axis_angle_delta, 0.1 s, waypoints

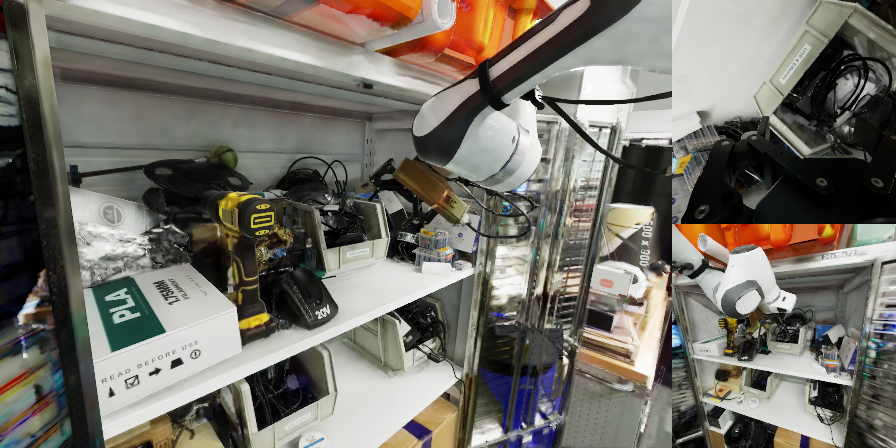R 739 26 167, 72 13 -68, 43 69 58, 88. Camera 167 443 286, 87 -45 -21, -45 -89 3

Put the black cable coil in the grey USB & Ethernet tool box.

position: -0.5 -0.1 0.9; rotation: 0.67 -0.71 -0.20 0.5
